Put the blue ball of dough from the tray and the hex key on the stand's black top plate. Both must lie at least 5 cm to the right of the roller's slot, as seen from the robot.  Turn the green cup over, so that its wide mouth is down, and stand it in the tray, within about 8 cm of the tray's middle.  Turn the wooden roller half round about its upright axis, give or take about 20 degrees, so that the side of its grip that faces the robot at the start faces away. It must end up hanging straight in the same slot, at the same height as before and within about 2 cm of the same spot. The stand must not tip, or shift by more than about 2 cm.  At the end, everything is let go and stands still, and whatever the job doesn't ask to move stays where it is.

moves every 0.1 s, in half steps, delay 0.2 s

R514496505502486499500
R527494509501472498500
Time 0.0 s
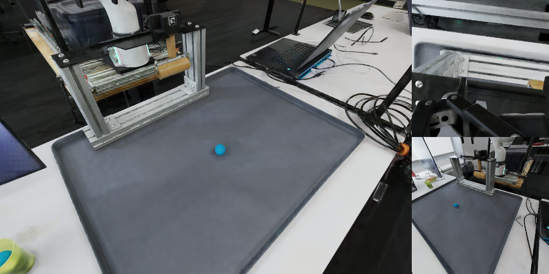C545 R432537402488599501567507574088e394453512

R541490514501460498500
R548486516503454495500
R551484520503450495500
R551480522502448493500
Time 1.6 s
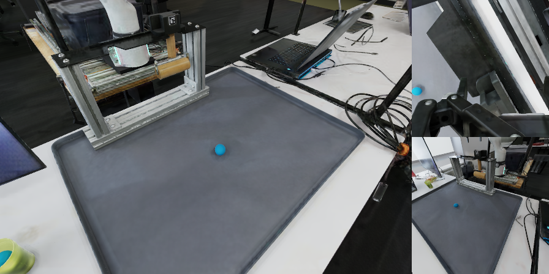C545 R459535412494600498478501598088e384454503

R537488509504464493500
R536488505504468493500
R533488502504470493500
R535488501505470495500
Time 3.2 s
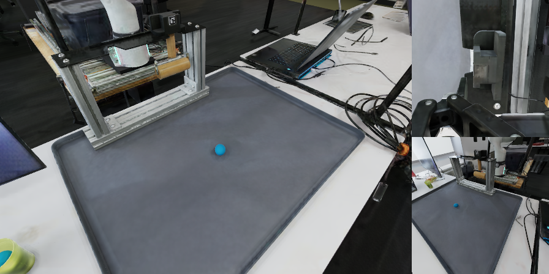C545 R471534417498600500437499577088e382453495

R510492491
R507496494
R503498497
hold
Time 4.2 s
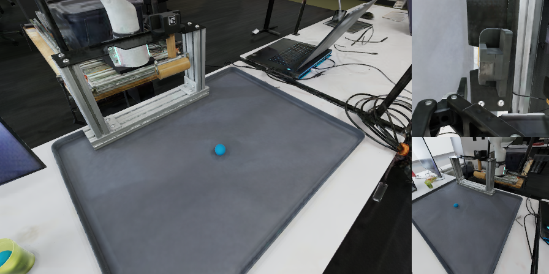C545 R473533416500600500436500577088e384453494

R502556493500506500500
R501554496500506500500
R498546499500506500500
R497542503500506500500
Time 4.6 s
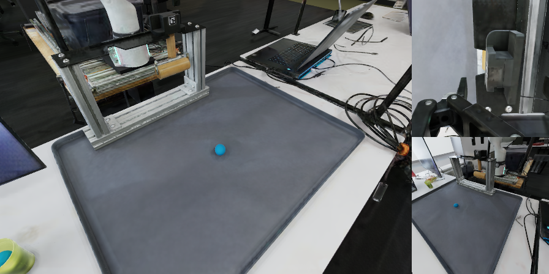C545 R475539413500600500437500578088e386451492

R495536505
R495534505
R493528506
R493528506
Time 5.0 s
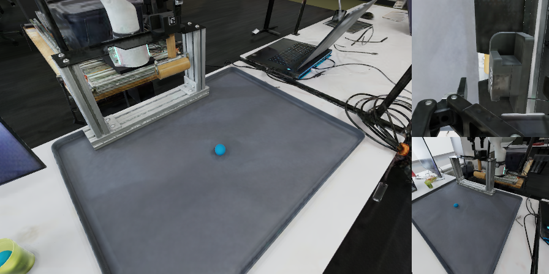C545 R475544413500600501438500578088e388450491

R493528506
R493526506
R491524506
R491522504
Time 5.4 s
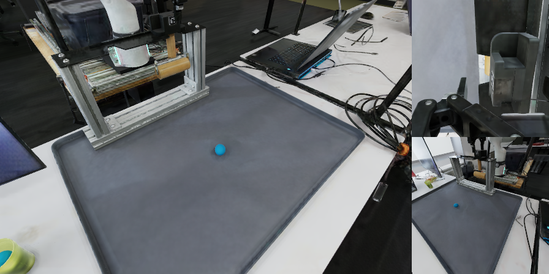C545 R475547413501600501438500578088e388450490

R491518504
R491514504
R493512504
R493510504
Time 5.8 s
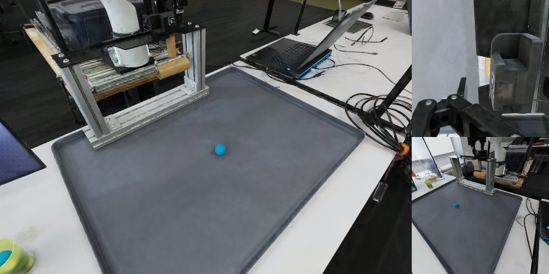C545 R475548413501600501438499578088e389450490

R493508504499504502460
R492504502499502502460
R494500500496502501460
R496498499496500501460
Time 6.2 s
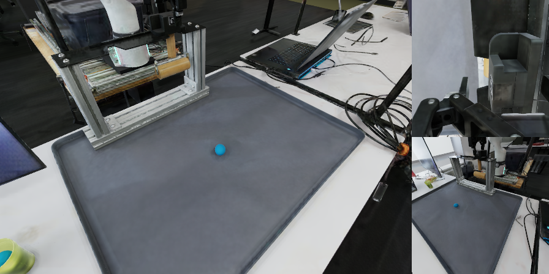C545 R475550414500600502439499579074e389450490

R496498499498500501460
R499496502498500501460
R499496502498500501460
R499496502498500501460
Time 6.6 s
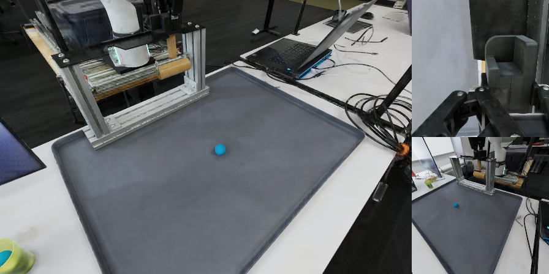C545 R474550413500600501439499580044e389450490

R498496501500500500460
hold
hold
hold
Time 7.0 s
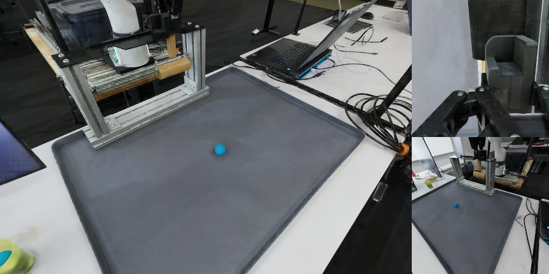C545 R474550414500600500440500580044e388450491

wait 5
R505488495
R511478489
R518476481
R521480478
R521486478
R522494480505498503490
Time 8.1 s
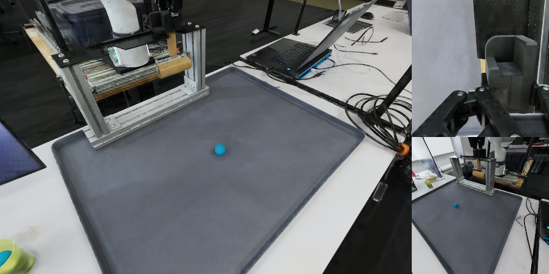C545 R475547412501600498440502580044e389450491

R519498485505498505490
R521500486505498505490
R523500486507496502490
R525500483507496502490
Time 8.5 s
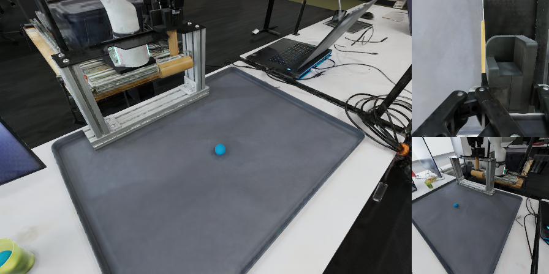C545 R476546409501600498440502580044e390449490

R523500486507498502490
R520500489507526502490
R517502493506554500490
R515502496506596500490
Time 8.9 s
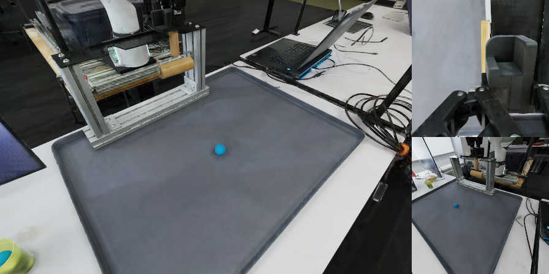C545 R478546408501600498442502582044e392449489

R514502496504626501490
R514502496504644501490
R513504494502652501490
R513506494502656499490
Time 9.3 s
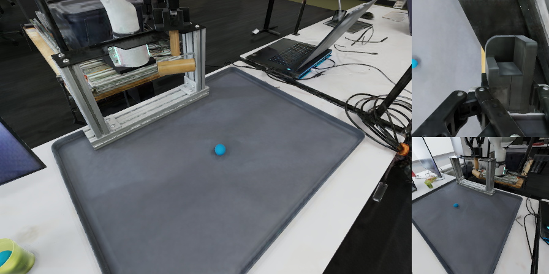C545 R478545408501600499495501600044e395448491

R515508494502658499490
R515510494502660499490
R515512494503660497490
R515512496503660497490
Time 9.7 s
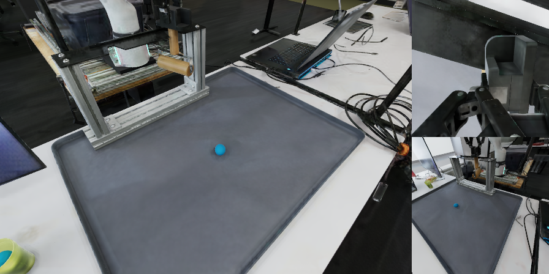C545 R478544408500600499569501572044e400447496

R515512494501660498490
R514512496502658499490
R514512496504656499490
R514512496503640497490
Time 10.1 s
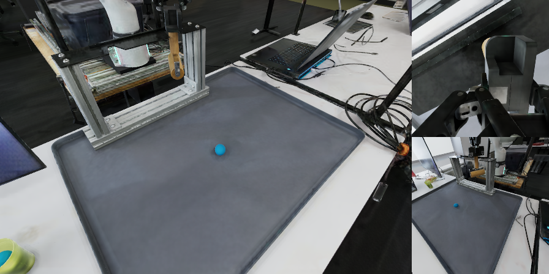C545 R478544408500600498600500508044e404447499

R514510496503626497490
R514510498506600498490
R515508500506580498490
R515508500506550498490
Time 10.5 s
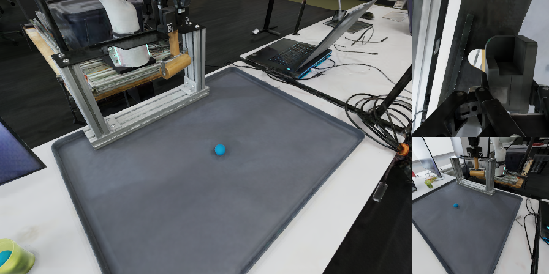C545 R478545407500600497576499436044e409447502

R515506500506528498490
R515506500506514498490
R515506500508508498490
R515504502508504498490
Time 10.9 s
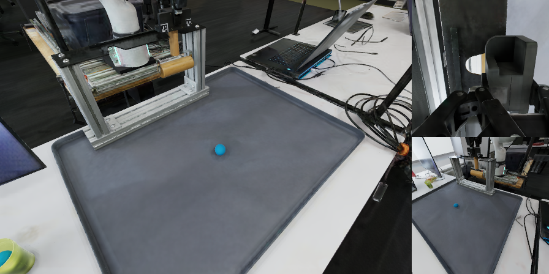C545 R478545407499600497562498422044e410447503

R515504502508502498490
R515504500
R510504499
R504502501
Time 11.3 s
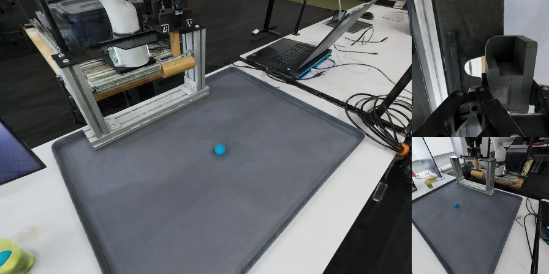C545 R479546407500600498561499421044e411447502

hold
hold
R499498502
hold
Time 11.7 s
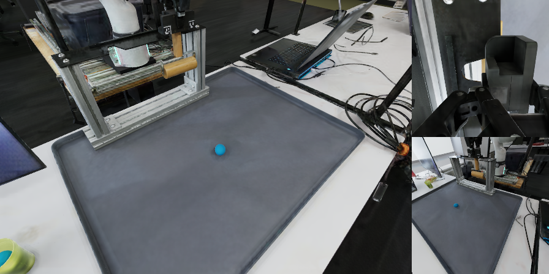C545 R480546407500600501561500420044e412446501

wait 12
R494498508
R489500513
R485500521
R480502526
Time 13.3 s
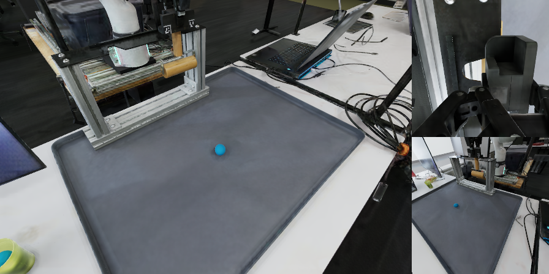C545 R480546407500600501561500421044e412447501

R477504529
R477504529
R479506524
R483508521
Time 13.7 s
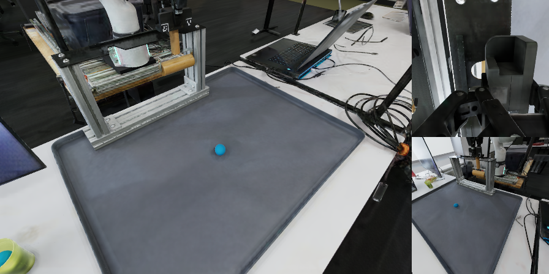C545 R477546410500600501561501421044e410448504

R488510518
R489514513
R494516510
R498516507
